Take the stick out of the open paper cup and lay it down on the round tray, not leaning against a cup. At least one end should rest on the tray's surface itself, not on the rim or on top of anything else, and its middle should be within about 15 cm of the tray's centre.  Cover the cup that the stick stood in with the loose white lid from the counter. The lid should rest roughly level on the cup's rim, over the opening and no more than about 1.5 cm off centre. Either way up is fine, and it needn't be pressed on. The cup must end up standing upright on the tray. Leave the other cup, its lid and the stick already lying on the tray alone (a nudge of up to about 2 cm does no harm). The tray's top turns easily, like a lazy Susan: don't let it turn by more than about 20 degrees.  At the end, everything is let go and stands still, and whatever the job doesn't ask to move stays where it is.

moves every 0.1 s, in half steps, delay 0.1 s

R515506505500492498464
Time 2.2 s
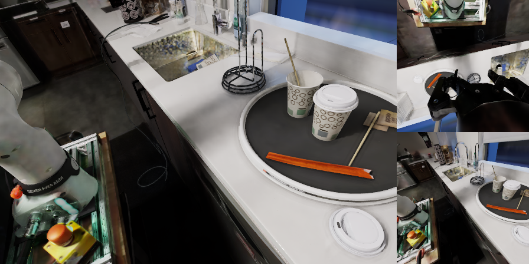C542 R458521371502598518467484593085e347476318

R531512509500486498464
R556520519500474496467
R581528524499464494476
R576524520499468494485
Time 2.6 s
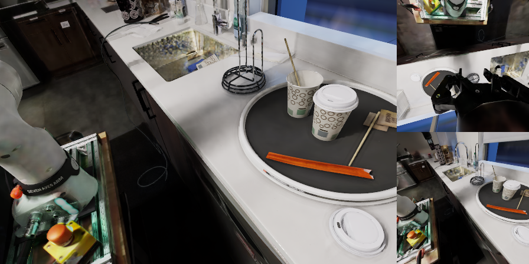C542 R462524373502598518459484590056e350474318

R585524522497464494494
R591520523497462492500
R585516522497464492500
R591518523497462492500
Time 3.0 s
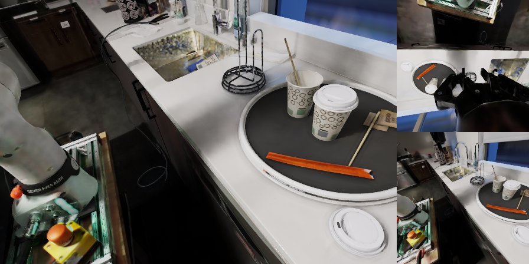C542 R471528376501598518446485583049e359470319

R595520525497460492500
R589518521497464492500
R593520523497462492500
R597520524497460492500
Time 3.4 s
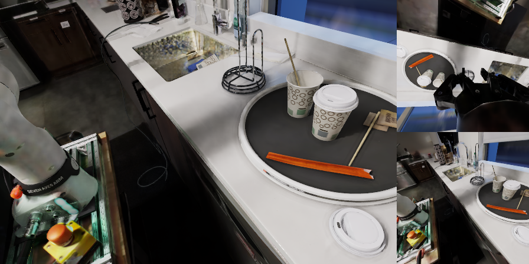C542 R482532380501598518432487572049e370466322

R589518521499462492500
R593520523497460492500
R597522526499460492500
R589518525499464492500
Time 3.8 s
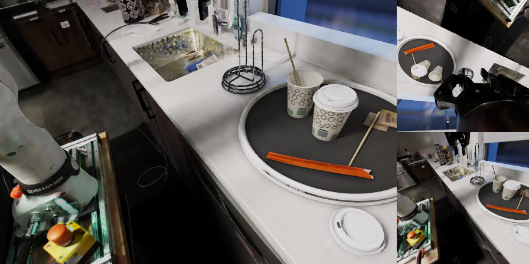C542 R494537383500598518418490557049e382463327

R593520529499462492500
R598522532499460492500
R590518531501464492500
R594520533503462494500
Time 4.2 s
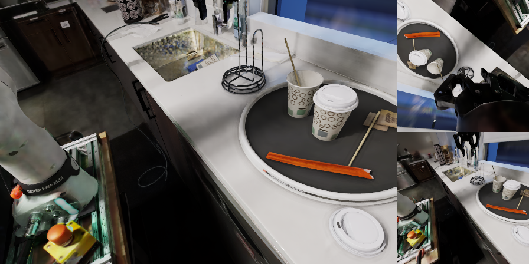C542 R505541386501599516409494542049e393462333

R598522534503460494500
R590518531503464494500
R588516531501466494500
R579514530501470494500
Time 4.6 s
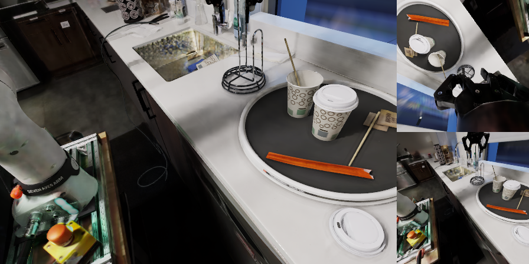C542 R515545389500599516404495527049e402463339

R571510529503472494500
R561508524503478494500
R552504519503480494500
R546502516504484496500
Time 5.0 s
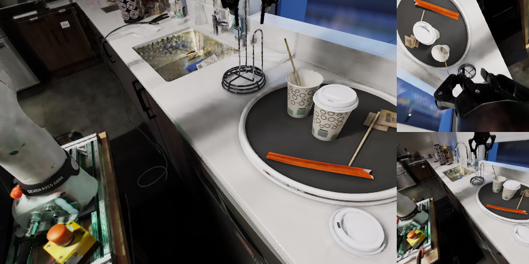C542 R522548391500599516401497515049e409465344

R540500516504486496500
R538500514504488496500
R533500513504488496500
R533498511504490498500
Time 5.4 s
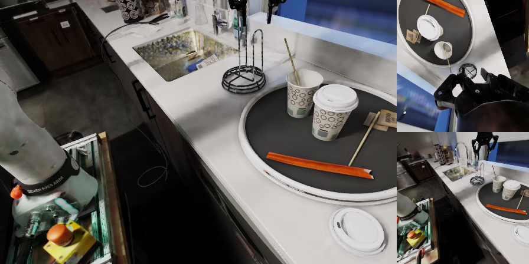C542 R526549393500599516400499509049e413466347

R531498511504490498500
R527498509504492498500
R521496506504494498500
R517494504
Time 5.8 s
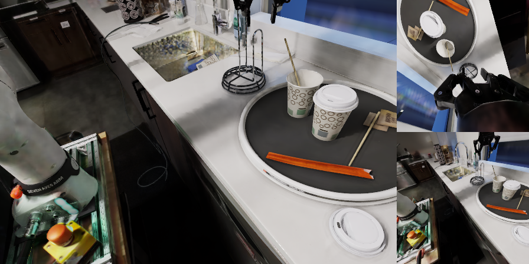C542 R529550394500599516400499505049e415467348

R514492503
R512492503
R512494503
R510496503
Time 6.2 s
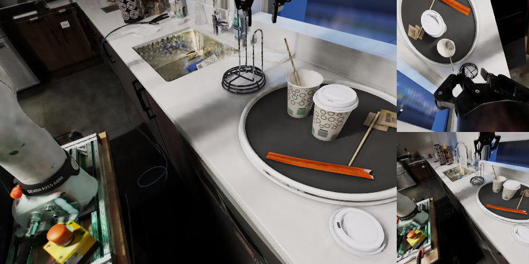C542 R529549394501599516400500505049e415467348

R508498501
R504500502
hold
hold
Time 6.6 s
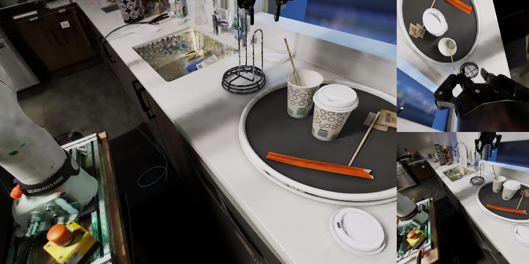C542 R531549394501598517400500504049e416468349

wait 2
R512508499504494502500
R524516500510486503500
R548530495519476506500
R565544491525468508500
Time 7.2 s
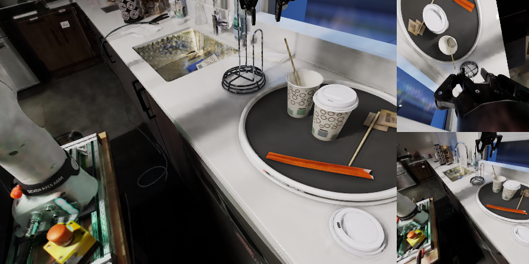C542 R532550395500598521400500500049e418469349

R579554490527462509500
R588558493529460509500
R568544499521468506500
R561546510521468506500
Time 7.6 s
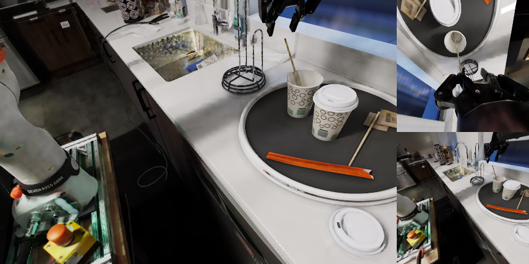C542 R542557392492593535402498483049e430475352

R554546519525464508500
R543550526529460509500
R535554525529460509500
R526544518521470506500
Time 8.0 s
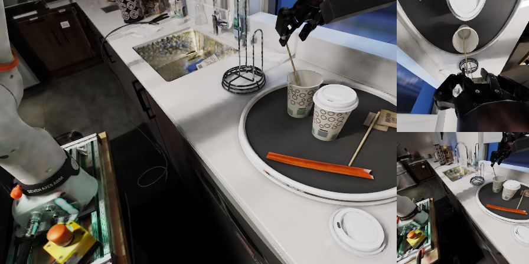C542 R549564394482588544406498466049e443485352

R514536521515478505500
R502526524510484503500
R495518527508486503500
R490516523506490503500
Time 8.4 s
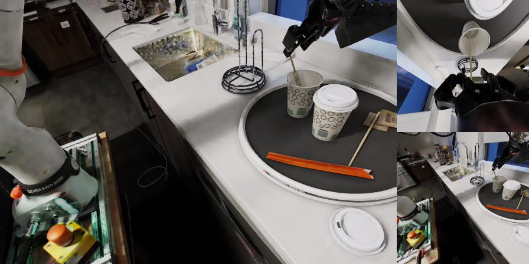C542 R551572397475583549411500454049e451493352

R491508515504494504500
R493508511
R491508509
R491510511
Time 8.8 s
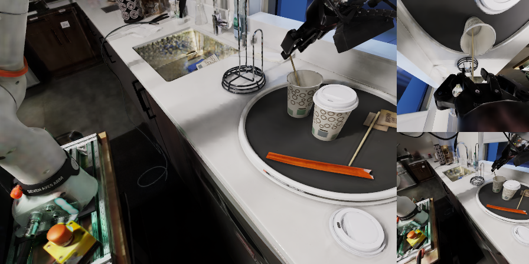C542 R550574399473583550412500452049e452495352

R489512511
R489514511
R491510509
R493506507
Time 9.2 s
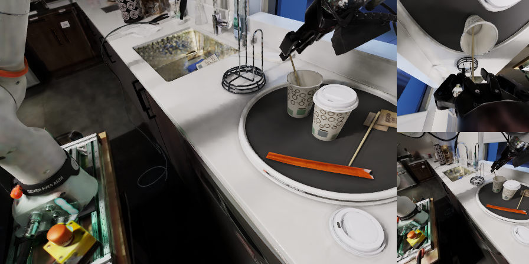C542 R550575400472582550413500452049e452495353

R494504505
R494502505
R494502505
R494502505
R494502505
R496502502
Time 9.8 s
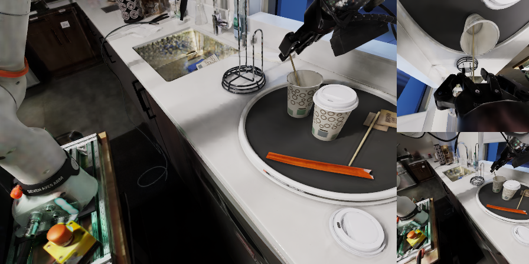C542 R550575400472582550413500451049e452495353

R496500500
R496498498
R496496498
R496496498
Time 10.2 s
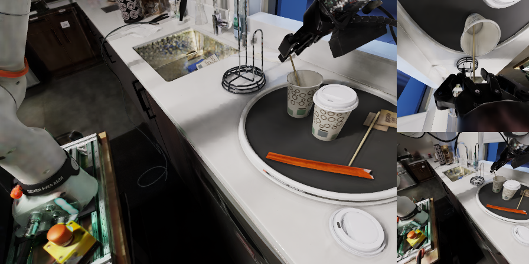C542 R549576401472582550412500452049e452495353

R496494498
R498496498
hold
hold
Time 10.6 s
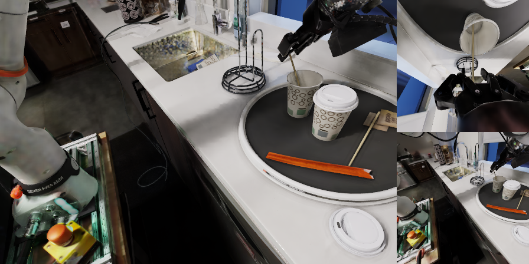C542 R549576401472582550412500452049e452495353

hold
hold
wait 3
R500500500500500500460
R500500500500500500460
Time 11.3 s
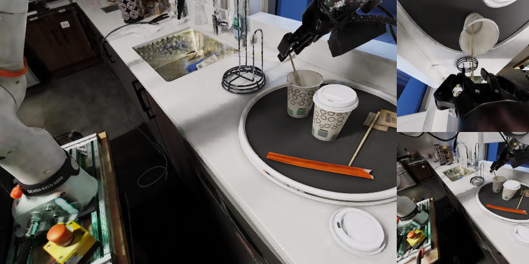C542 R549576401472582550412500452047e452494353

R500500500500500500460
R500500500500500500462
R500500500500500500471
R500500500500500500480
